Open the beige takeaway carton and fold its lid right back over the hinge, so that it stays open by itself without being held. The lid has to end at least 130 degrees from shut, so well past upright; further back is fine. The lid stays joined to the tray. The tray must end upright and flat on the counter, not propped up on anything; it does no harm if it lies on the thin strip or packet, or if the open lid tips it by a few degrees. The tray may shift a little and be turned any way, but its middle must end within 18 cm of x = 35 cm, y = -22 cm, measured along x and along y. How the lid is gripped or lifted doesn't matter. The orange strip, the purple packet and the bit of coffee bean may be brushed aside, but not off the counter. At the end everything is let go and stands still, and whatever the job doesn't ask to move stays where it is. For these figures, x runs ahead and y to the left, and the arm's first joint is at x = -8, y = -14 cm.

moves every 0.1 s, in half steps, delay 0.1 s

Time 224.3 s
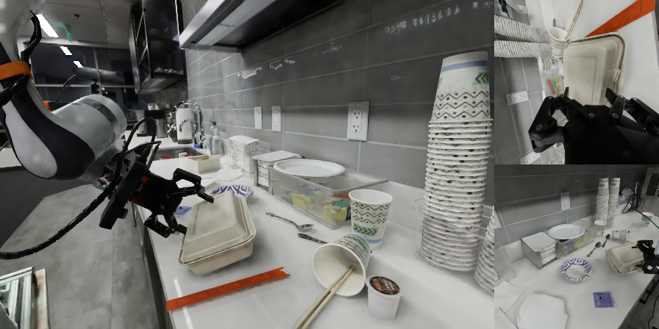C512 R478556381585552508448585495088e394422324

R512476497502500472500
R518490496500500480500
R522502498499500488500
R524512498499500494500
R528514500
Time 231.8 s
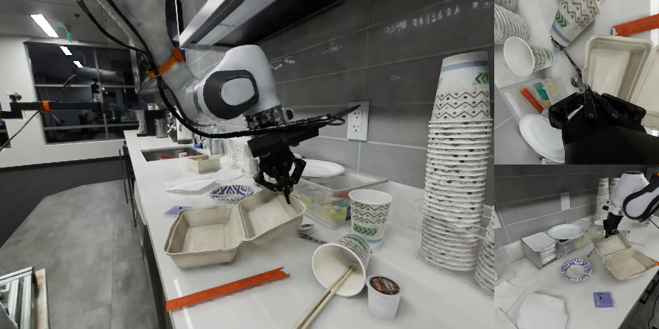C512 R525553393529596505405529487001e419429345

R502504498
R502504500
R502504500
hold
hold
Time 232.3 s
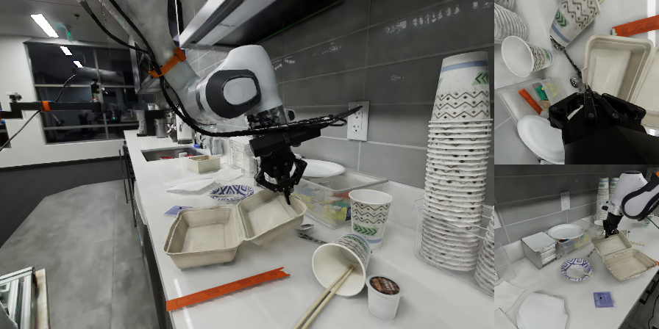C512 R525553393527596504405527486001e420429345

hold
hold
R498494498500500498521
R496490498500500498521
R492474499500500498536
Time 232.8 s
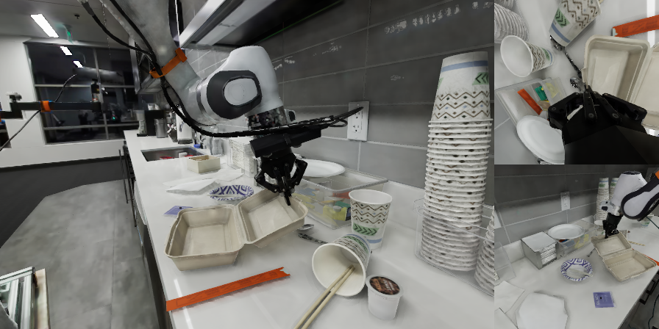C512 R526554393527596504405527486008e420429345

R488456497500500498527
R473416494500500500540
R461382491500500500535
R451354490500500498540
R445340487500500498540
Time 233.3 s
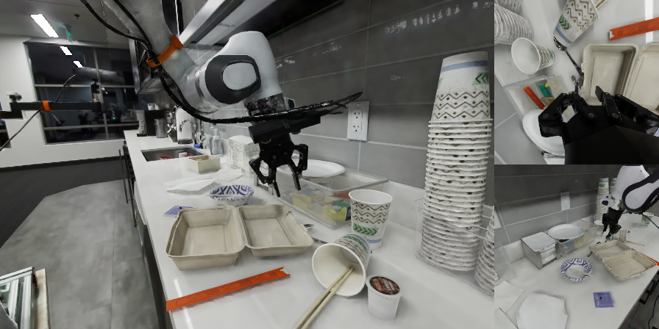C512 R524544393526596504404526487052e416427342

R453382486500500498532
R465428487498500496523
R477472488498500496514
R483500491496500498506
R485510491
